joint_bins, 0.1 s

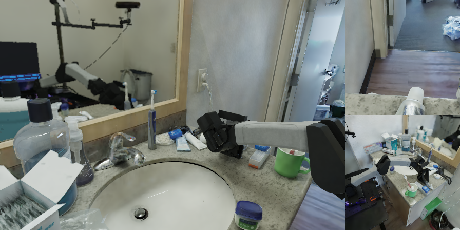R joints -8 163 145 -30 69 46, 583 -230 11, 11 -96 -27, -99 -11 1, 45. Camera 244 434 396, 68 -65 -34, -68 -73 4

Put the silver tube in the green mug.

128 128 128 128 128 128 152
